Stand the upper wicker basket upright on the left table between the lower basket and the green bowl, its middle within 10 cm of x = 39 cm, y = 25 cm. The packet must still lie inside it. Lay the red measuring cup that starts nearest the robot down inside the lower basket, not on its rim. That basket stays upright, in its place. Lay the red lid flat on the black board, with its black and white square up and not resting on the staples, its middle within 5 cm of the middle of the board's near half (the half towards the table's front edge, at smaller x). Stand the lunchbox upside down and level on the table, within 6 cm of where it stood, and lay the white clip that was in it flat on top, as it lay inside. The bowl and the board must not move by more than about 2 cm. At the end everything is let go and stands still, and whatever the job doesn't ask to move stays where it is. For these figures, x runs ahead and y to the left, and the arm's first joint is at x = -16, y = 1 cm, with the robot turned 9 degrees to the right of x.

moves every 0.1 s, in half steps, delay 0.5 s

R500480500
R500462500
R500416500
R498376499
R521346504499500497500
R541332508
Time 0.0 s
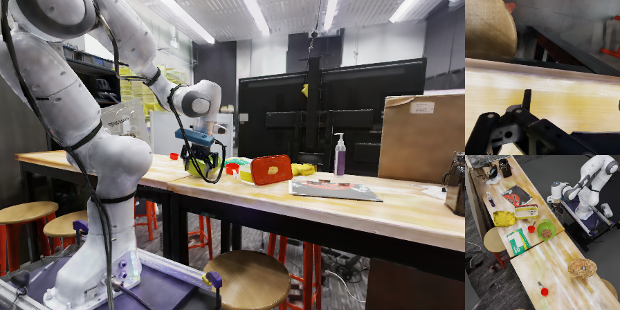C509 R464555466482597513408478532089e409451365

R581354518495500493500
R616380524489498490500
R645414533485498490500
R664440541482496491500
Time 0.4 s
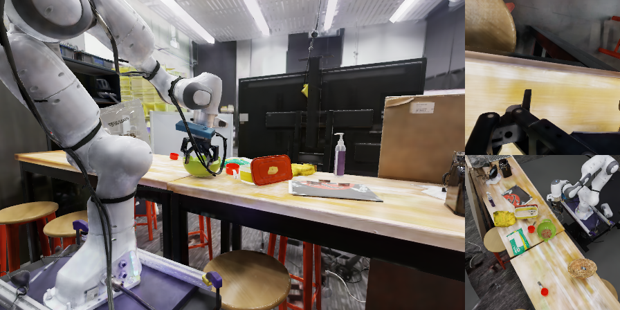C509 R465546467481597513408478531089e408451364

R673454545481494493500
R675458549480492492500
R677454550481490490500
R677450550482490491500
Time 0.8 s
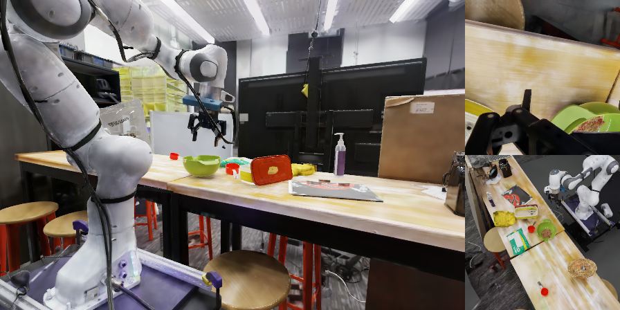C509 R477522470487598515407483531089e411450367

R669450548482492491500
R661450546484492492500
R638456543486492493500
R619460540489494494500
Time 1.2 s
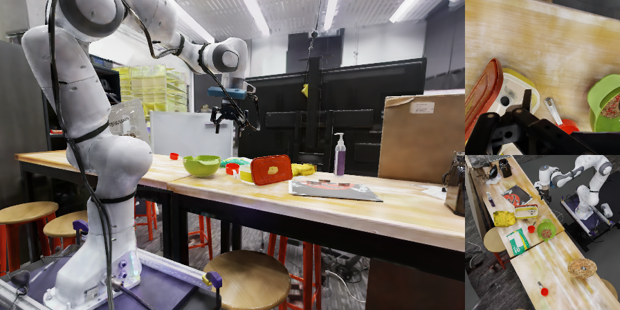C509 R498517475491599511406488531089e419446382

R590468531492496498500
R568474522494496499500
R543478513
R525482509
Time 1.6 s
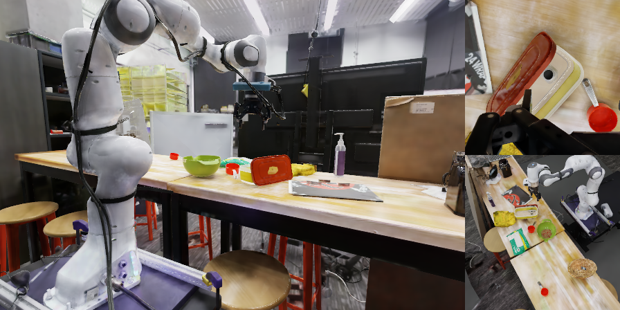C509 R521511482497600505404496529089e430445401

R512484504
R506486501
R504488500
R504488500
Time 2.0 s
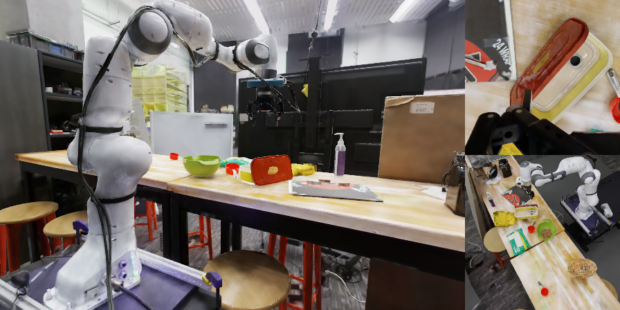C509 R534508486501600500404501528089e437448413

R504492500
R504496500
hold
hold
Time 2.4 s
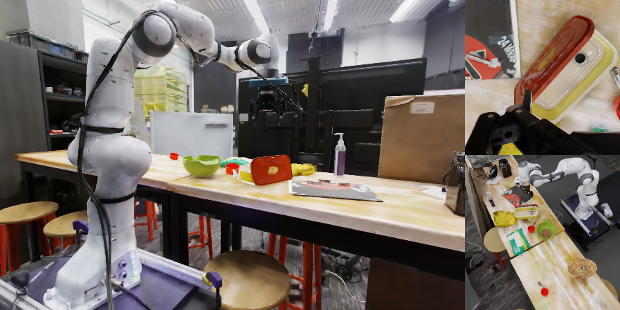C509 R535507487501600500404501527089e439449415

hold
hold
hold
hold
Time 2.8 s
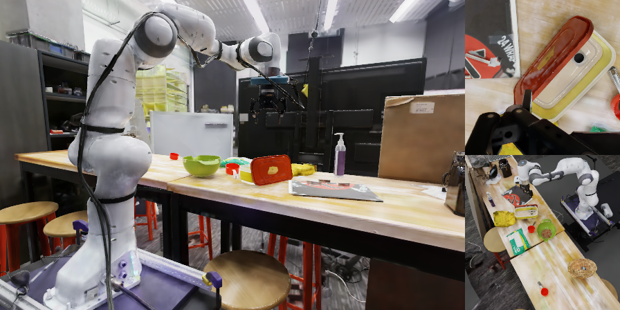C509 R536506486500600500404500526089e440449416

R501508503499510497460
R502518505497522494460
R506536514494540490460
R509554521490554484464
R514566525486562479473
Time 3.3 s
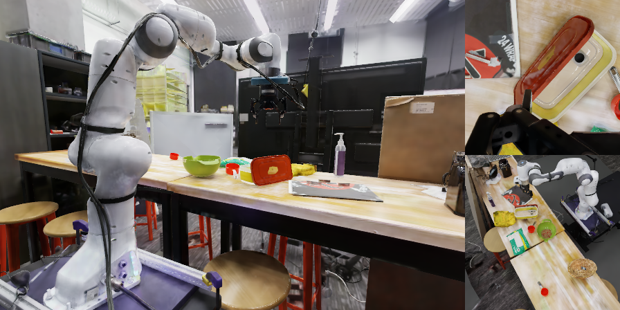C509 R536506487500600500404500526089e440450417

R515572528485566476482
R515578528486568475492
R518582525489570474500
R518600514491556477500
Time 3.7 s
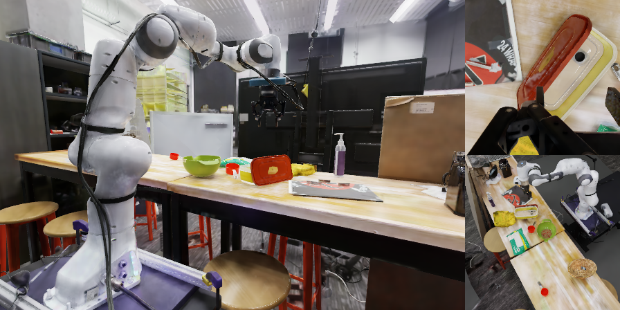C509 R537509488501600498409501540058e440450418

R520616501494542481500
R518614491496524487500
R516604486497514489500
R512576486498506490500
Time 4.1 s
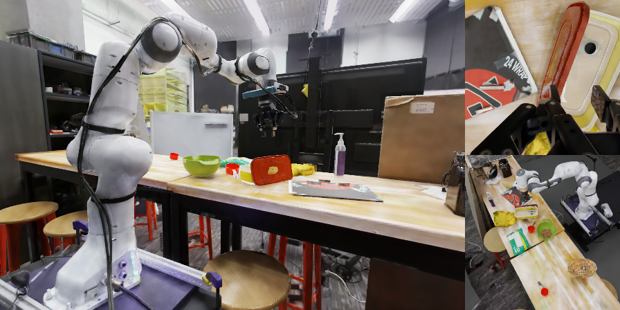C509 R538518491506599489425511565040e441451422

R508554489500504491500
R504528493502502492500
R500514496502502492500
R501506498502500492500
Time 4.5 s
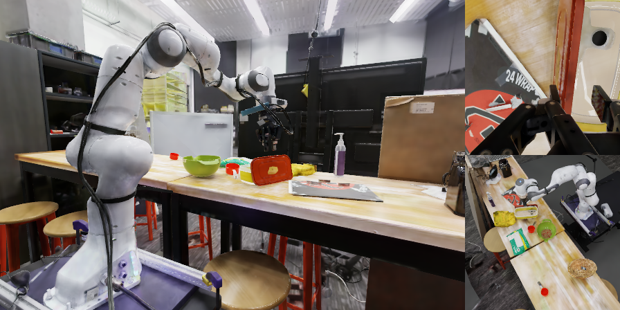C509 R541536492508598484440518578041e442454427

R500504500502500492500
R498506499502500492500
R499506497502500492500
R495504497501500494500
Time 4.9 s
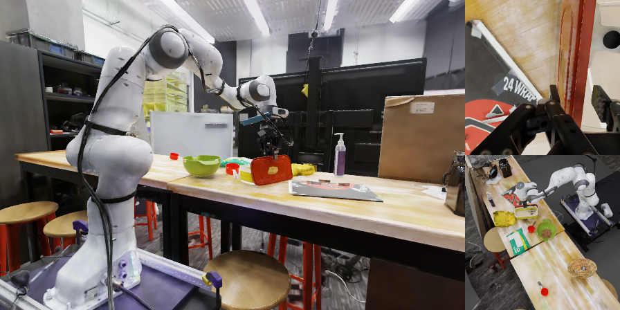C509 R542542490508598483441519579041e443454428

R490500497
R488496501
R490494502
R496496500
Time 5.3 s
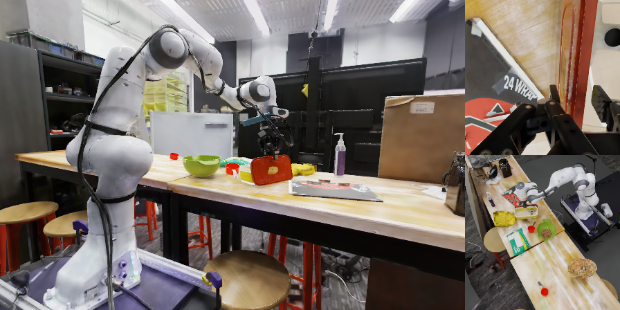C509 R543542490510598483442520579041e443454428

hold
hold
R504502500
R504502502
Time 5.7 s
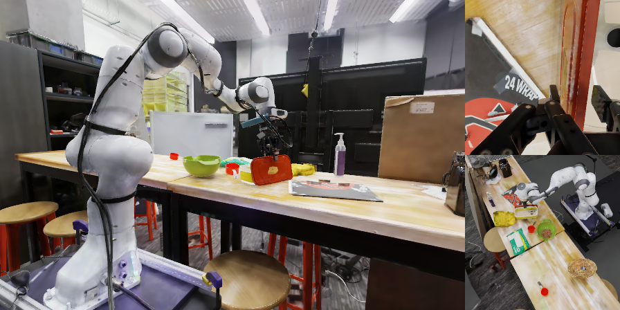C509 R542543490512598483442521579041e442454427

R504502502500500500460
R504502502500500500460
R504502502500500500463
R504502500500500500472
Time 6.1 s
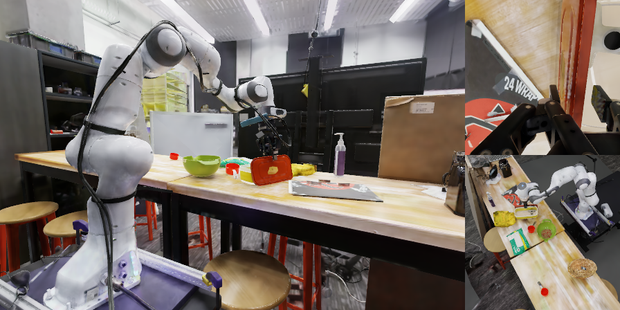C509 R541542490512598484442520579041e442453426

R504502500500500500481
R504502500500500500487
R509484496500500500487
R513466489500500500487
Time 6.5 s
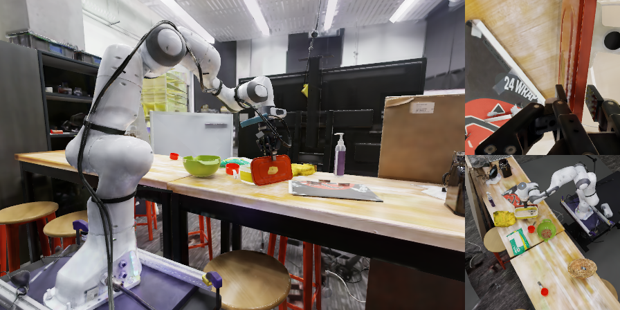C509 R541542490512598484442520579019e442453426

R531440471508506502490
R545416453514512503490
R559430434529522509490
R564450425544530514490
R568476423552534516490
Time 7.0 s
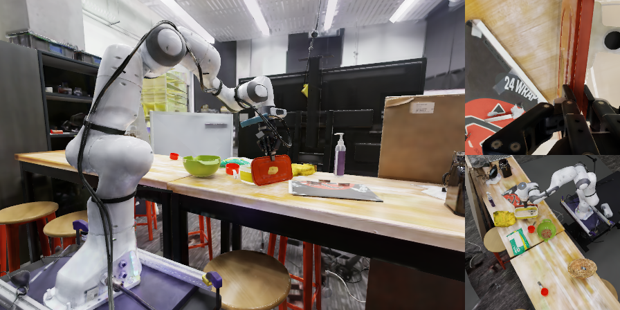C509 R542542490512598484442520579013e442453425

R574494428556536514490
R573504434559536513490
R570510440559538513490
R571510442560538511490
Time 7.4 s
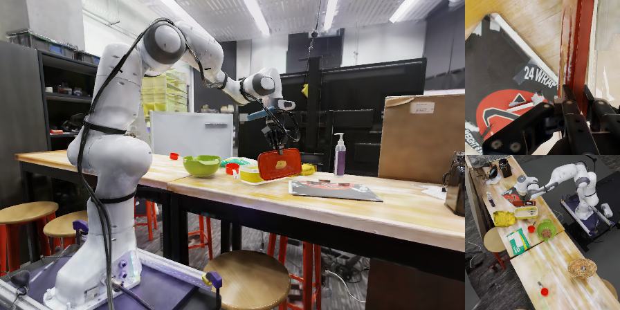C509 R551533482511599494452510587013e444452421

R577510443558538510490
R582512443556538509490
R584510442557538507490
R586512443557538507490
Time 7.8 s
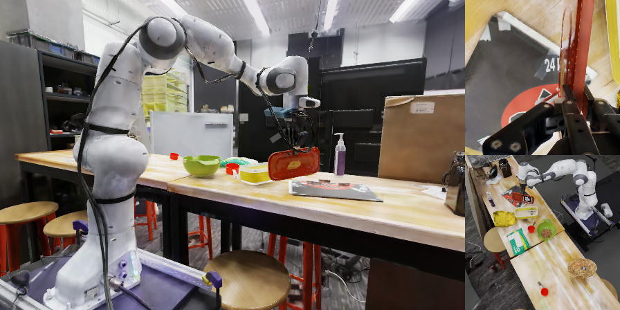C509 R564533469505598521472481594013e448452416

R586512443558536506490
R575522447561530505490
R565528453564524502490
R541548465570514496490
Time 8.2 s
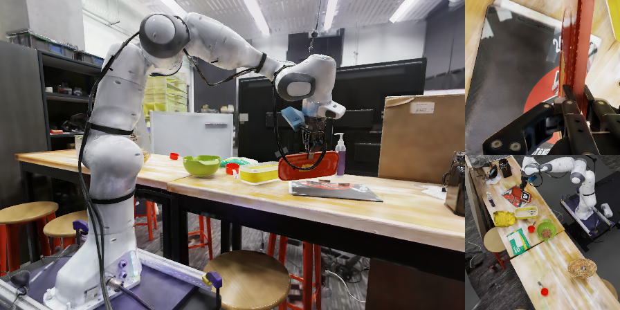C509 R575535458508588548495452588013e453454413

R521562473571506490490
R507566486558500488490
R501562494548496487490
R503538508533496488490
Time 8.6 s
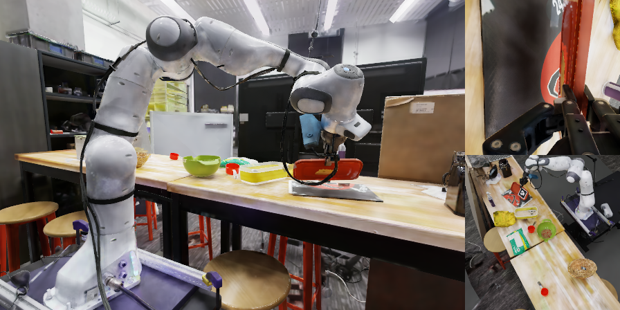C509 R587540447518570569514429569013e461458410

R503520515523496490490
R504502518514496491490
R504492518508496493490
R502488517507496495490
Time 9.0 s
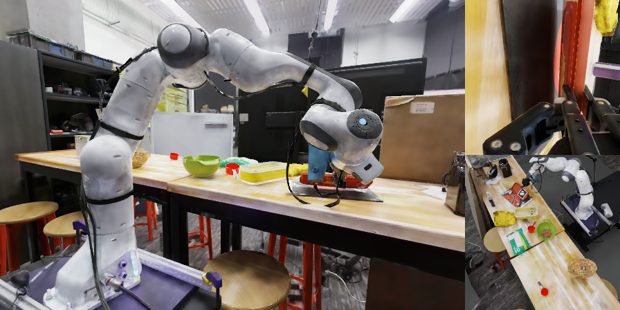C509 R589551441523549584515413547013e469463407

R503488515507496495490
R502488513507496495490
R502488513507496495490
R503488511505496494490
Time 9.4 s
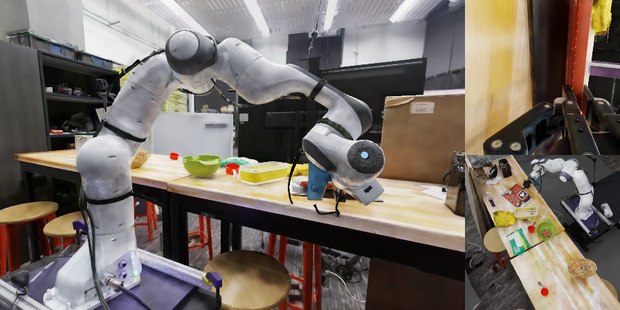C509 R589557441524541588513409539012e474466406

R505488507505498496490
R505490503
R504492500
R505496498
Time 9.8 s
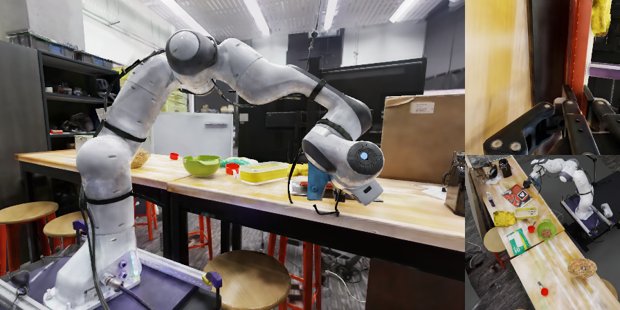C509 R589557442524540589512408538012e474467406

R504498497
hold
hold
R500502500500500500538
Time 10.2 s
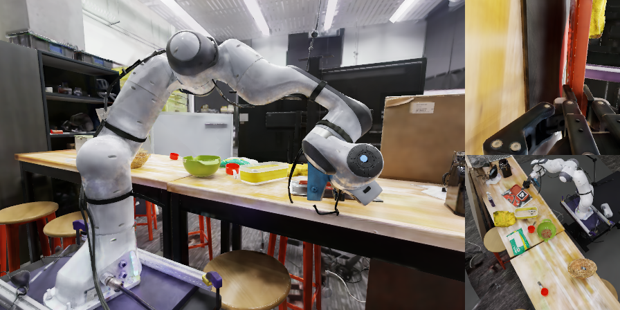C509 R589555443523537590510407536012e474467406

R500502500500500500538
R500502500500500500537
R500502500500500500528
R496510491489500503519
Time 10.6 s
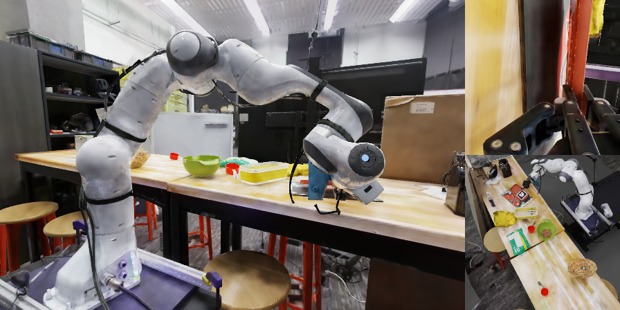C509 R589555443524537590509407536012e474467406

R494516481481500506511
R490518463476500508500
R488516449473502508500
R487484443463502510500
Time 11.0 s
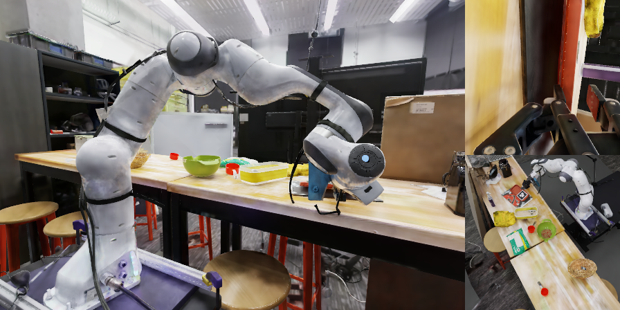C509 R589555443523537590509407536040e474467406

R484454444452504513500
R476414469441496510500
R469384495435488504500
R452396527441468492500
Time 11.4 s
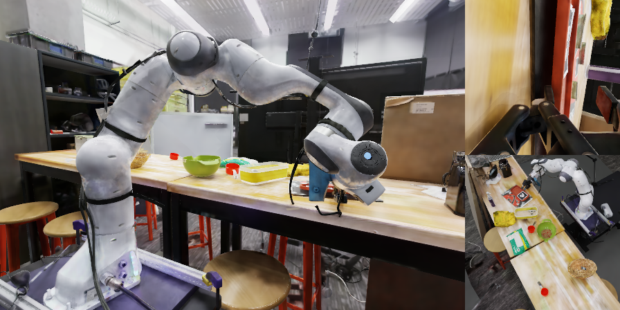C509 R589557440522541588510409540050e474467406

R437422546451452481500
R428458555463440476500
R423484557469432473500
R418492558474424473500
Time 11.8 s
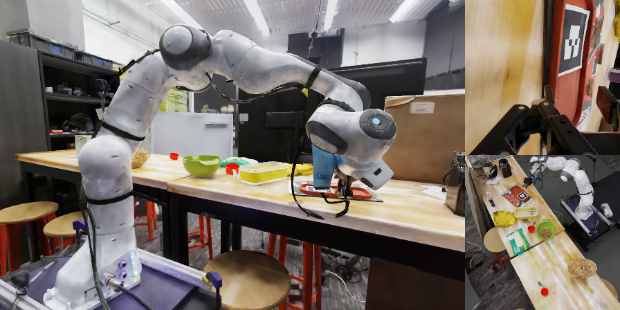C509 R587552433516560578512420559050e469463406

R414490561476420472500
R413484563479418471500
R412480565479418471500
R412478565479418471500
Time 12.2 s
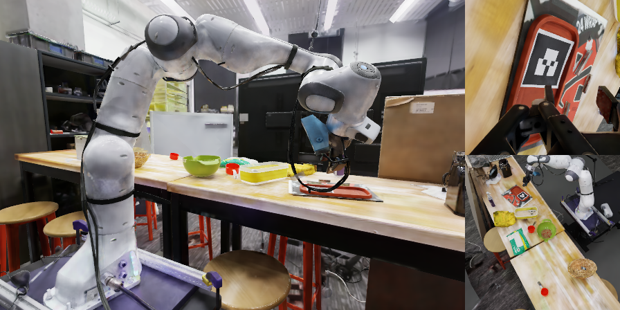C509 R579539441504576564488436576050e460457408

R413476563478418468500
R413476563480418469500
R411476562480416469500
R410478559480416469500
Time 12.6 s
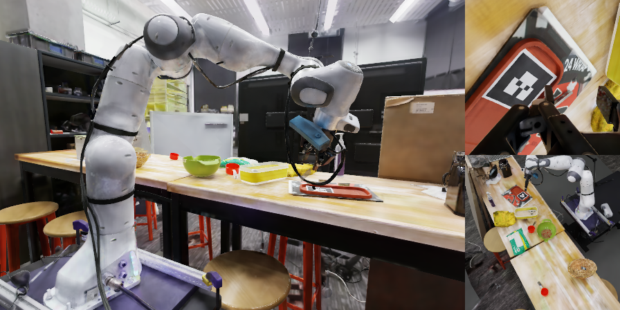C509 R566539453489584553445451568050e456455411

R410480559480416469500
R409482558480416469500
R410482557480416469500
R411482557482416470500
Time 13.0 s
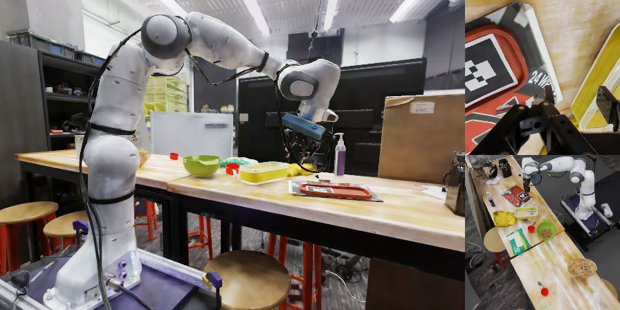C509 R555537465483591538416467542050e451453413

R416482558483416468500
R418488557483418468500
R422494559484418467500
R439538547488432471500
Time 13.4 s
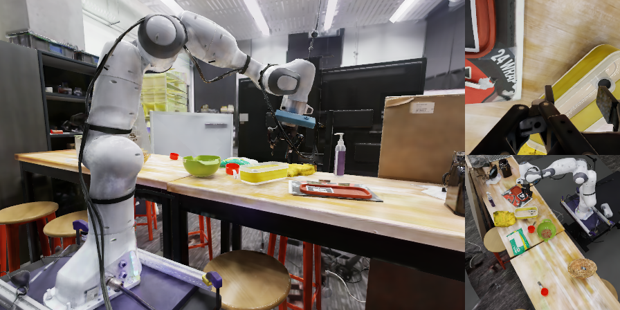C509 R543535477483596520402482505050e446451414

R453580534492448476500
R474606511498468483500
R488616498499480488500
R499602493502488492500
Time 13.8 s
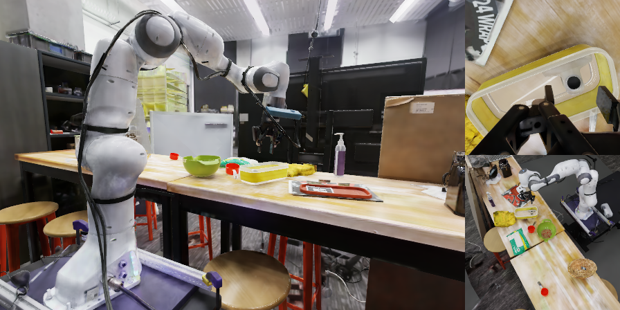C509 R531533487490599504407492465050e441449415

R502588496502492492500
R504566500502494492500
R504550502504496493500
R503528504504496493500
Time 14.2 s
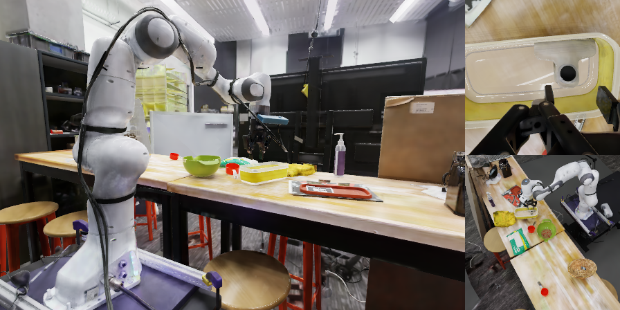C509 R525544492496600499414496448050e439449417

R503512504506496492500
R502502505506496492500
R502498505505496494500
R501496503505496494500
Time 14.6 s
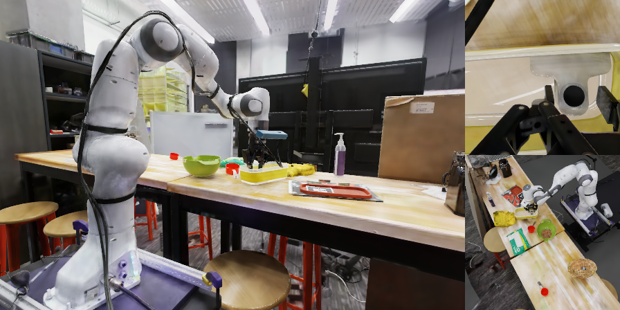C509 R525559491497600497416496447050e441450419

R501496503505496494500
R497496501505496496500
R494496499
R494494499
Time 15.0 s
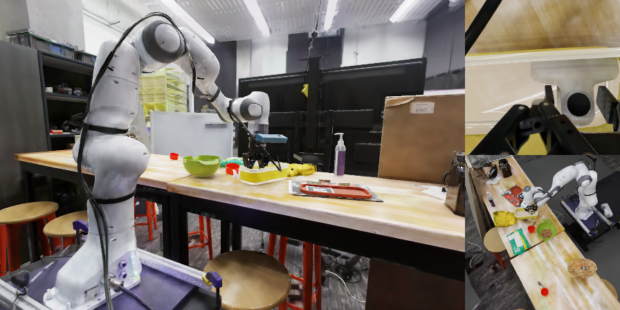C509 R525560491497600498416496447050e441451420

R494494499
R496496500
hold
hold
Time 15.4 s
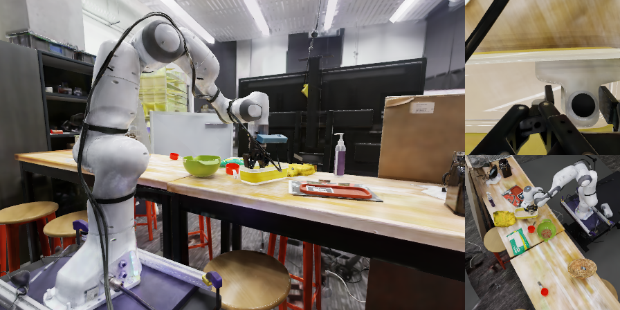C509 R526561492499600499416499445050e441451420

R503502499
R504502500
hold
hold
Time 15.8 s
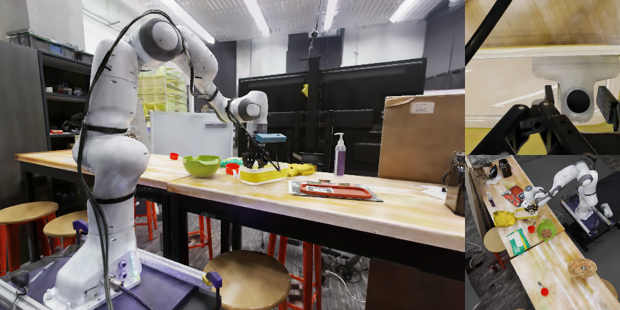C509 R525560492500600500417500445050e440450419

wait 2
R504502502498500499460
R504500502498500499460
R504500502498500499460
R504502500498500499462
R504480500498500499466
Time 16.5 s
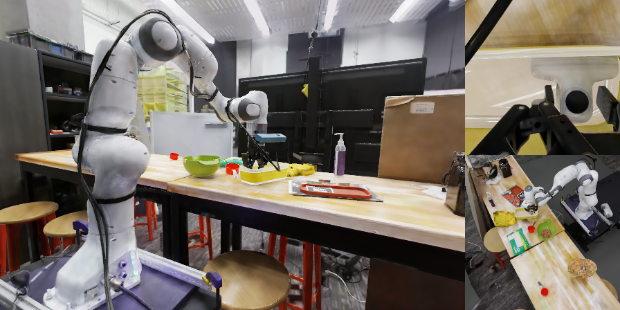C509 R525560491500600500417500445050e440450418

R505460503498500499466
R504416505500500500466
R501376503
R483354493498510504490
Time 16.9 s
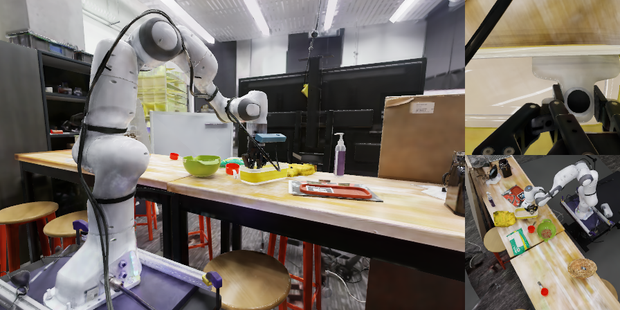C509 R525560491500600500417500445034e440450418

R467350485498522504490
R439392470498544504490
R418438459496560503490
R403476449495570504490
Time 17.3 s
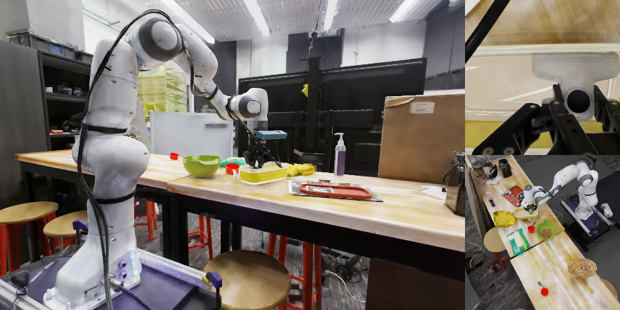C509 R526555493501600501417501444034e439450418

R392496443497574505490
R387502441498574504490
R387500441499576502490
R387498441500576500490
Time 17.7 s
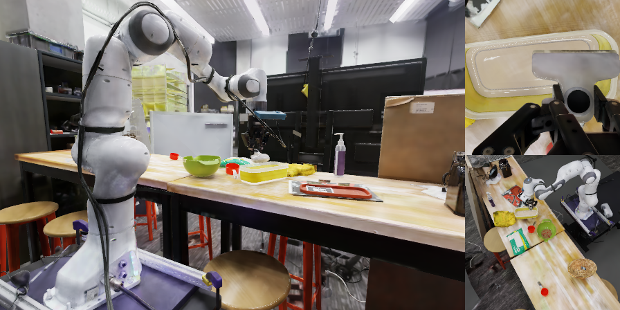C509 R523535492502600501409502458034e434447411

R390498443501576498490
R401528444501572498490
R411558446502566496490
R439592457502546496490
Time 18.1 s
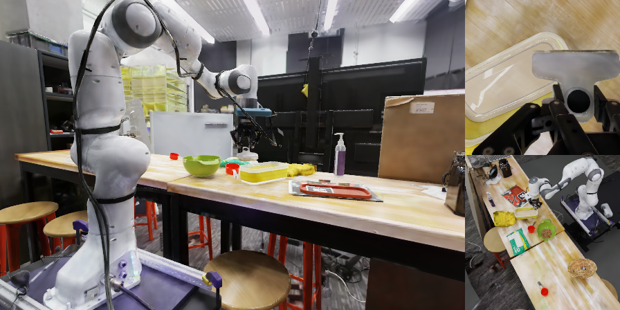C509 R510535486499600499400499494034e427445402

R463610467500528496490
R481604476499516497490
R490590484499510497490
R498568490499506497490
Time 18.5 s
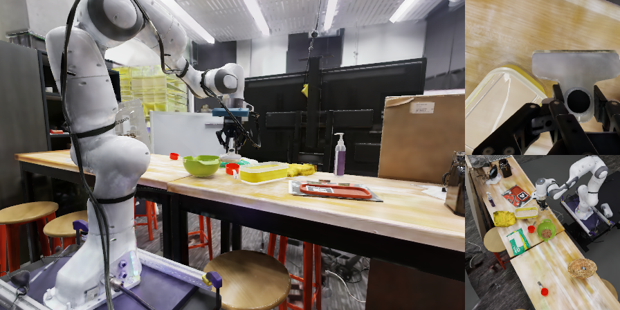C509 R496538480498600500405499530034e421444393

R501552494
R503532495
R503516495
R501506494
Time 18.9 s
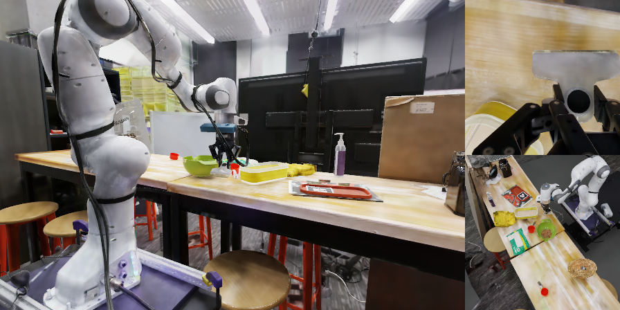C509 R491554477499600500408499539034e419444391

R501502494
R501502494
R501502494
R500502496
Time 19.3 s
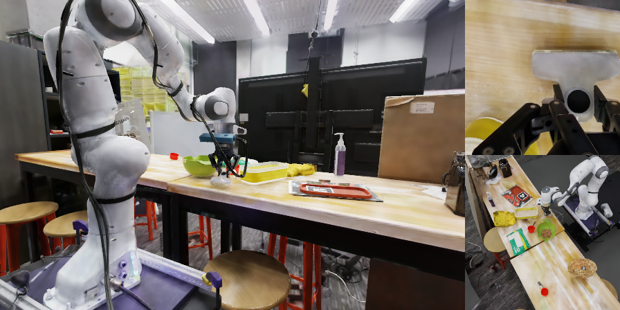C509 R491560477499600500408499539034e420444394

hold
hold
hold
hold
hold
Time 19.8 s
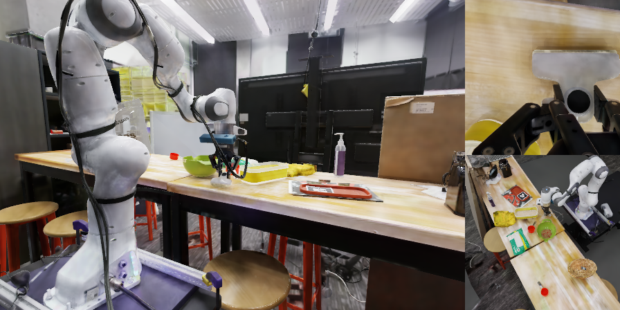C509 R492560476500600500409500541034e420444394

hold
hold
hold
hold
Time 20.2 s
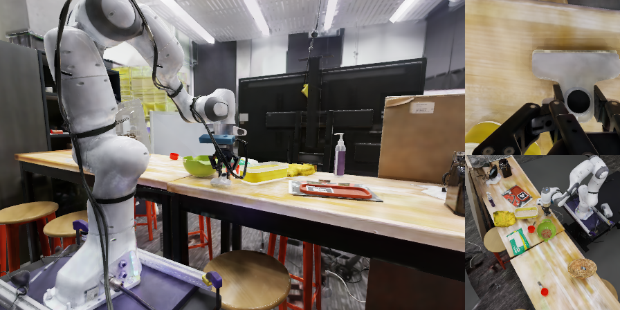C509 R491560476500600500409500541034e420444394

hold
R498498499500500500514
R498498499500500500513
R498480499500500500513
R498462499500500500507
R500420500
R500384500
R528376528495514502500
R557384555495526502500
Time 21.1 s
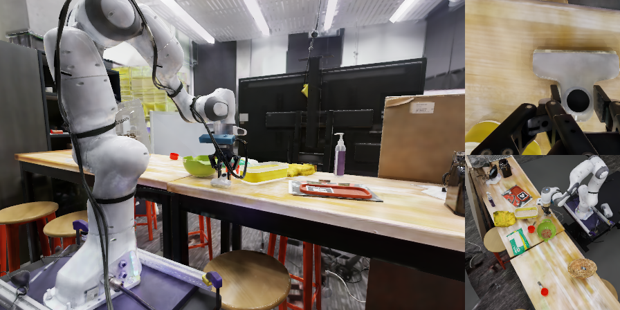C509 R491560476500600500409500541047e419444393

R589426585493536501500
R609466607488542501500
R624500621485546503500
R632516632484548505500
